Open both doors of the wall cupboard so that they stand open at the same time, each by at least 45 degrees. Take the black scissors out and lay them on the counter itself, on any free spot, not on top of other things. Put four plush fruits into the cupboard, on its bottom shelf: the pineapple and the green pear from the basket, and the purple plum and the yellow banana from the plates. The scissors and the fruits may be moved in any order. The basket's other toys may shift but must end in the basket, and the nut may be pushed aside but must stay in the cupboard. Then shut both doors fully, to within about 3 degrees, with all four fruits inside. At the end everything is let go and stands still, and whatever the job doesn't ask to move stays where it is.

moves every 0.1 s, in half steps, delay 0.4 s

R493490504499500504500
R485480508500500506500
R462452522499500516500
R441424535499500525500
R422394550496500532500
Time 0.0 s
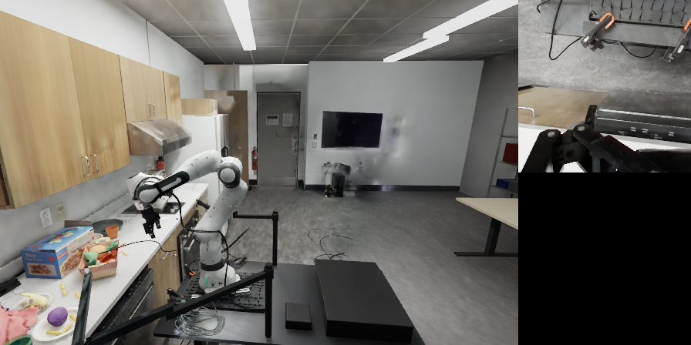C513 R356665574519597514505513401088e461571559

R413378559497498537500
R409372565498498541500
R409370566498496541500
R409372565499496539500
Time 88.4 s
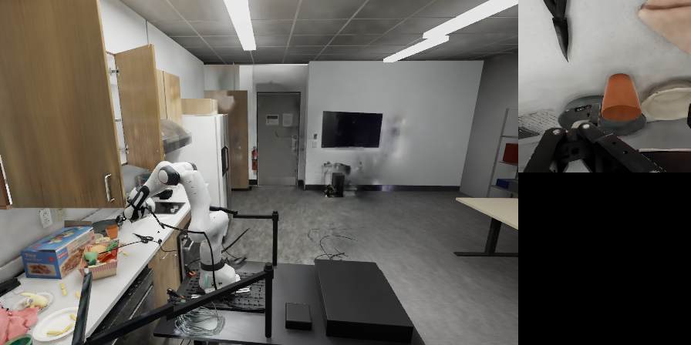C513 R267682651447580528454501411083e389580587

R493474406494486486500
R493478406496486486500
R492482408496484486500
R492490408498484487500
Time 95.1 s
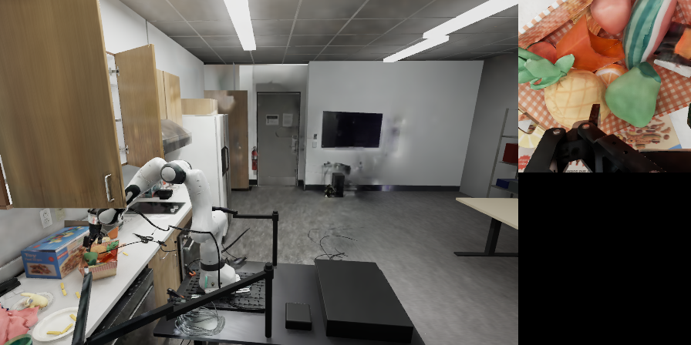C513 R265690576472596504491501400083e390576573

R474532505
R474530505498500506500
R474530505
R475530505
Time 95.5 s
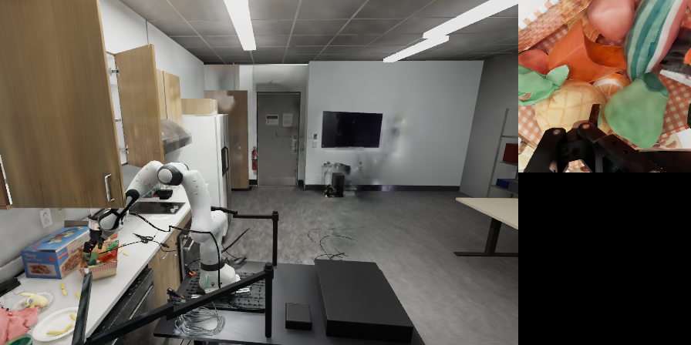C513 R264697576472596504491501400083e386579574

R477528506
R477522506
R477516506
R479512506
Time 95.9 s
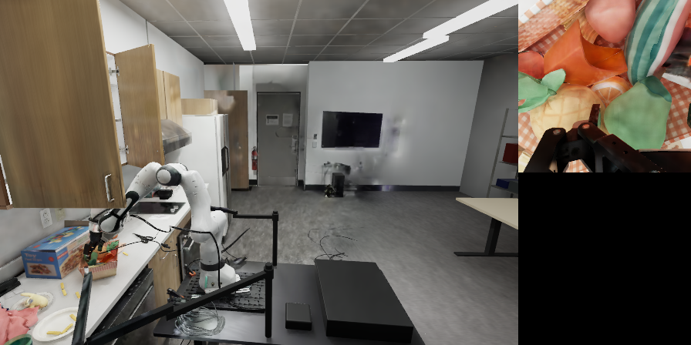C513 R263699576471596503491500400083e384580575

R479510506
R479510506
R480510504
R482508503
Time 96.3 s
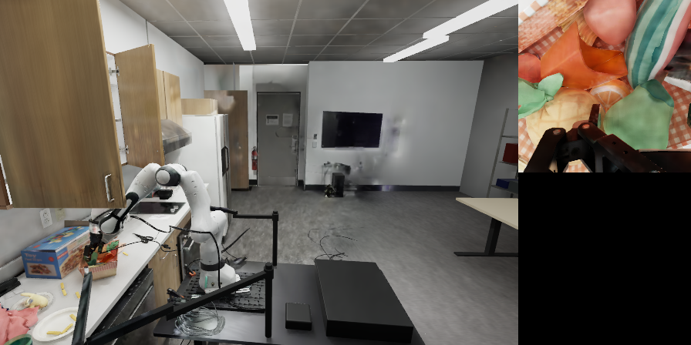C513 R263701576471596503491500400083e383581575

R487506500
R492502498
R497498497
R501496498
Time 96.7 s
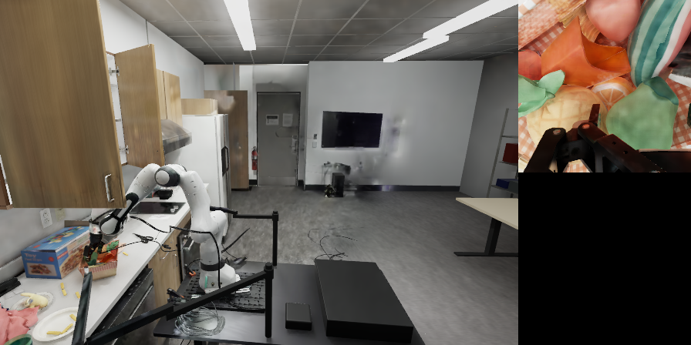C513 R262702577470595503491500400083e382582576

R502498499
R504498501
R504498501
R504498501
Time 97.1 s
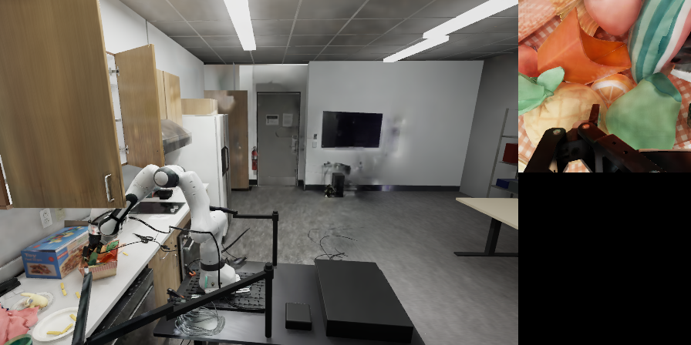C513 R260702577470595503491500400083e381583576

R504498499
R504498499
R504498499
R504498499
R504498499
R504498499
R504498499
R504498499
R504498499
R504498499
R504498499501500498460
R504500501501500498460
R506500502501500498460
R506502502501500498460
R504502499501500498460
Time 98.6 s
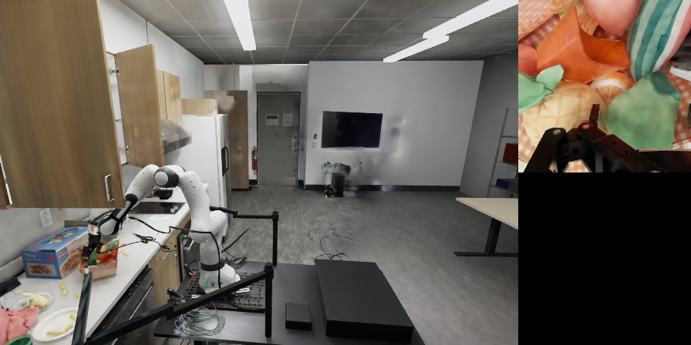C513 R260702577469595503491500400081e381583576

R504502499501500498460
R502502499500500500460
hold
hold
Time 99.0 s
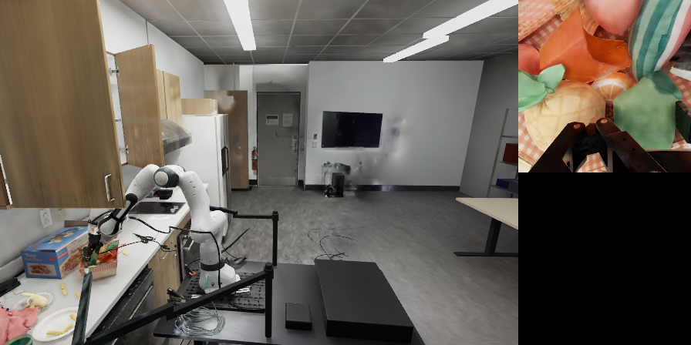C513 R260702577470595503491500400059e381582576

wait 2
R500486500
R498472499
R498436499
R500404500
R500370506499502502490
R500348513498504506490
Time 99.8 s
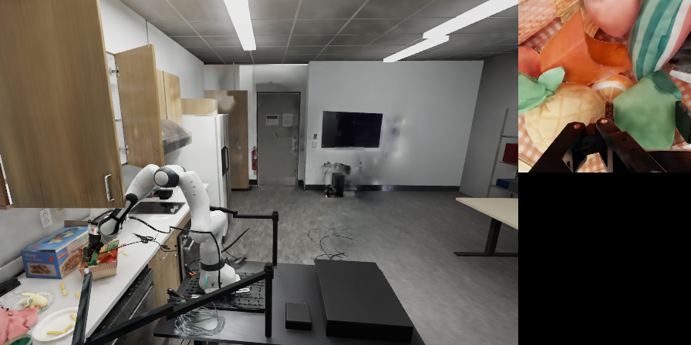C513 R261701577470595503491500400059e383581575

R499342523499506510490
R502342528498506512490
R507348533498504512490
R509352534498502512490
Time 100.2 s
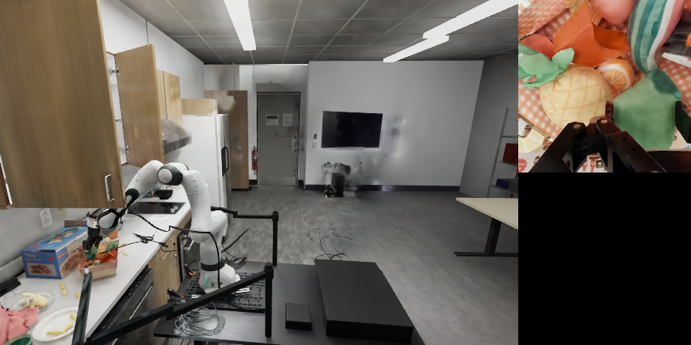C513 R261686578468595505488502401059e389577574

R512354537499500510490
R512354537499498510490
R512354537499496510490
R512352537499494510490
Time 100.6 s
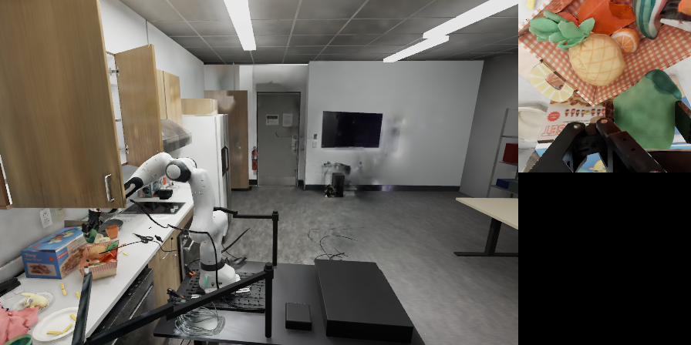C513 R262663583462592509483502402059e400571570

R512352537498494512490
R509352538498494512490
R502352540498494512490
R497352543498492512490
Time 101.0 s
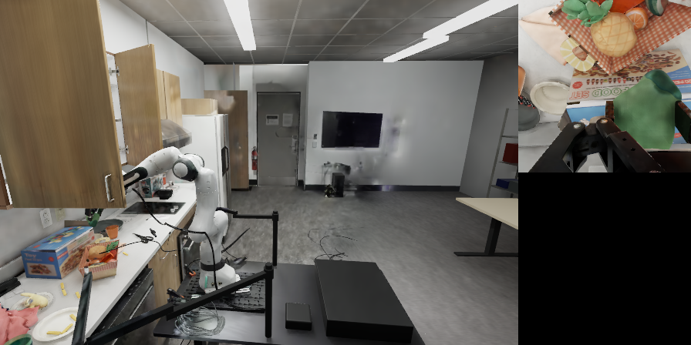C513 R265644589458590511480502402059e409568567

R486352546500492515490
R477354547499490516490
R462356551501490519490
R449358551500488521490
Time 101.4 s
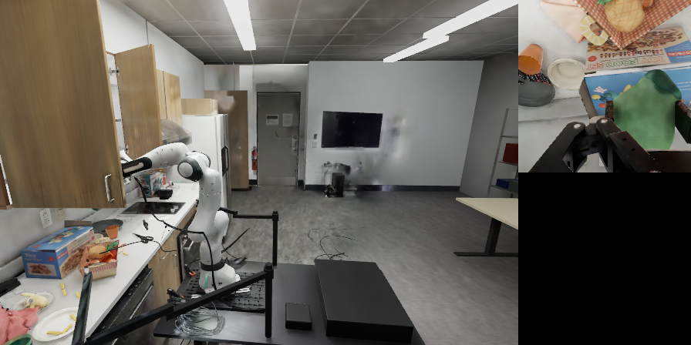C513 R268622595452587512479502402059e417566564

R430364552501486523490
R409372552501486523490
R392400545500486521490
R380424539499486516490
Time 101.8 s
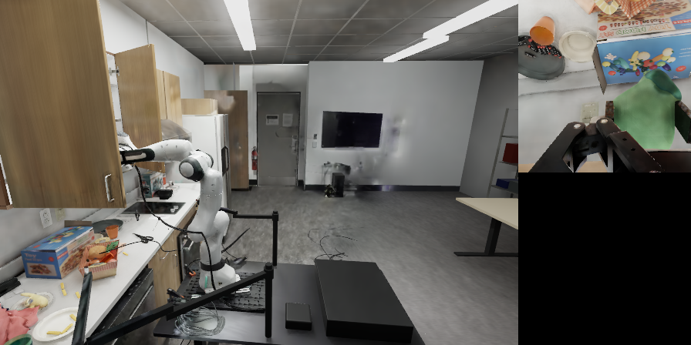C513 R267597603444581514478502402058e418566564

R375442533500484515490
R398464526499486510490
R394482518500486506490
R390494513501488504490
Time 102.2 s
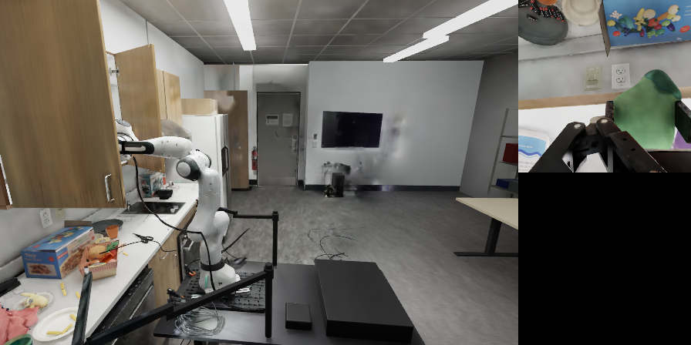C513 R259580608435574514480502402058e413567568

R383498506501488504490
R398500507498490506490
R409512510496492505490
R424518515496494505490
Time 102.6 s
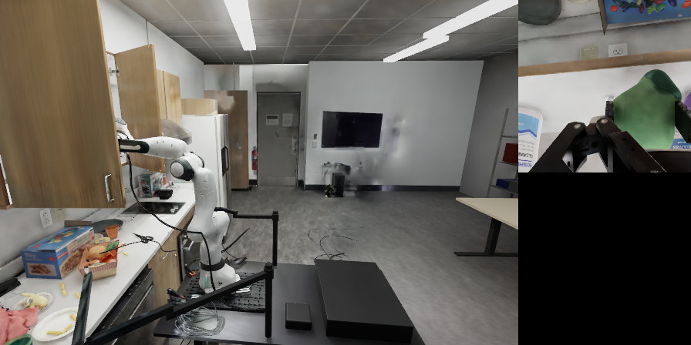C513 R248577610432572513483502401058e402571574

R435522514497496503490
R443520510497496503490
R449516510496498505490
R453512509496498505490
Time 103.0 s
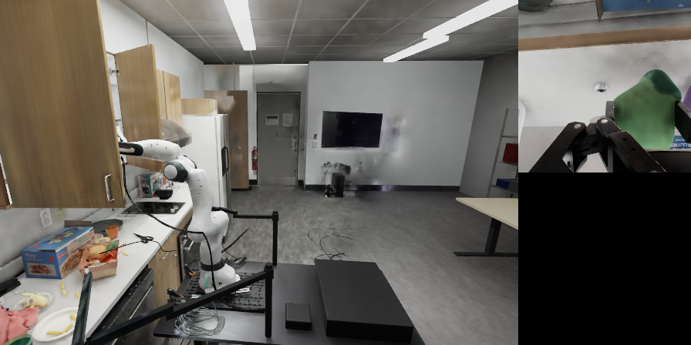C513 R237579610431571511487502401058e393575578

R457510510496498505490
R457510510496498505490
R457510510498498506490
R457510510498498506490
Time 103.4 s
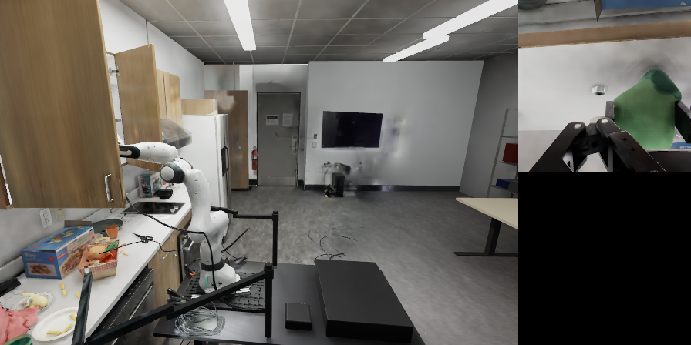C513 R233582610431572510487502401058e389578579

R462506509498498506490
R466504509498498506490
R468504509496498505490
R470502510496498505490
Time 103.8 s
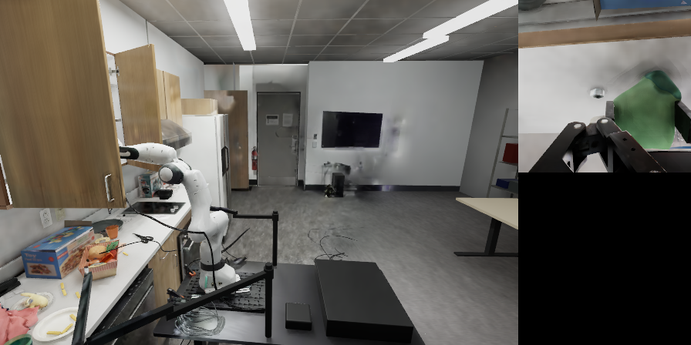C513 R231584610431572510487502401058e387579580

R472502510496498505490
R472504508496496505490
R476502510
R481502509
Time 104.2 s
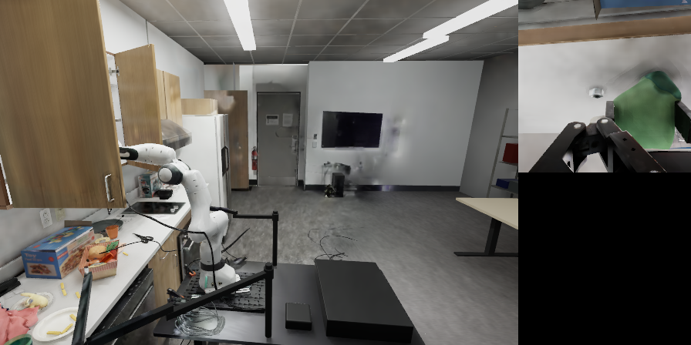C513 R230584610431572510487502401058e386580580

R488502507
R494502505
hold
hold
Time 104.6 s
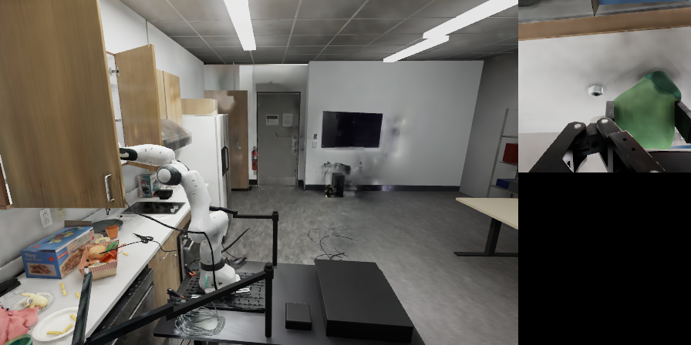C513 R228584610430571509487500401058e384582581

R504500499
R504500499
R504500499
R504500499500500500523
